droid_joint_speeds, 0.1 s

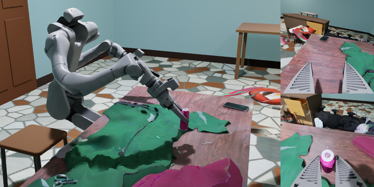R joints -27 -41 -30 -99 88 -66 -41, 707 -179 131, 68 17 -72, 24 -97 0, 46. L joints 117 -1 -47 -165 -43 60 -12, 382 346 158, 89 -5 -46, 3 -99 16, 100. Camera 1014 -1666 808, -32 88 -34, 94 34 0

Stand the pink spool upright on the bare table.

[0.17, -0.12, -0.33, -0.08, 0.25, 0.18, -0.15, 0.65, -0.18, 0.17, -0.16, 0.07, -0.09, 0.23, 0.01, 0.19]
